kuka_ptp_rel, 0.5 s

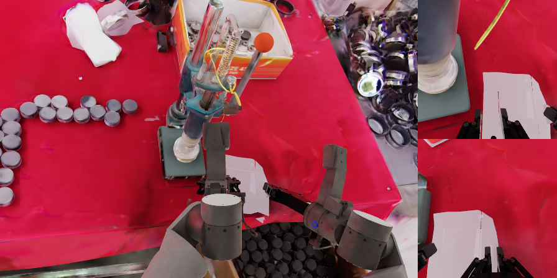R joints 6 10 -25 -93 42 48 -16, 467 -21 18, 55 44 -71, 23 -90 -37, 9. L joints 2 13 30 -106 -61 31 52, 442 101 30, 68 -13 -73, 17 -93 32, 28. Camera 83 243 718, 55 -12 -83, 19 -95 26

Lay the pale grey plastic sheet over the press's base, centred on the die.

R: GRIP(0.0)
L: PTP_REL {A1 0.11, A2 0.18, A3 0.37, A4 1.35, A5 0.72, A6 -1.14, A7 -1.40}
L: GRIP(27.4)
